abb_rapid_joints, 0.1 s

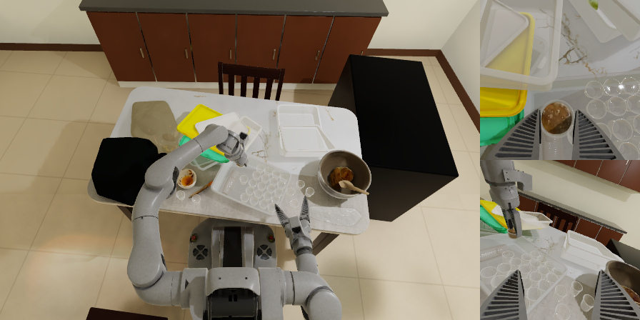R joints -156 -5 8 -168 -12 -25 8, 371 -247 212, 94 4 -33, 15 -94 32, 119. L joints -2 14 88 -62 -124 63 41, 627 -38 123, 30 -18 -94, -51 -86 0, 54. Camera -97 4 1322, 52 -3 -85, -1 -100 3
T_ROB_R: MoveAbsJ [-156.0,-5.2,8.0,-168.2,-11.9,-25.3,7.5], vmax, fine, tool0;
T_ROB_R: g_MoveTo 119.3;
T_ROB_L: MoveAbsJ [-1.6,14.0,87.8,-61.9,-123.9,63.1,41.0], vmax, fine, tool0;
T_ROB_L: g_MoveTo 53.6;

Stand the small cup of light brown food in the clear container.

T_ROB_R: g_MoveTo 119.2;
T_ROB_L: MoveAbsJ [0.5,8.4,89.2,-56.1,-120.5,60.8,38.0], vmax, fine, tool0;
T_ROB_L: g_MoveTo 52.2;
